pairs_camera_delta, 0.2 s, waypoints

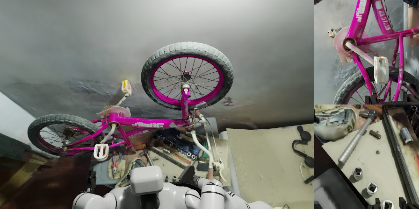R 155 439 1272, -35 15 93, 61 -71 35, 40. L -324 340 1047, -6 -75 66, 3 66 75, 50. Camera 1398, -1 -45 -89

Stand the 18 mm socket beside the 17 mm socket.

R: position x=+21 y=-34 z=-1 rotation rx=+0.5 ry=+3.0 rz=+5.9 grip=+1 | L: position x=+0 y=+0 z=+0 grip=-1
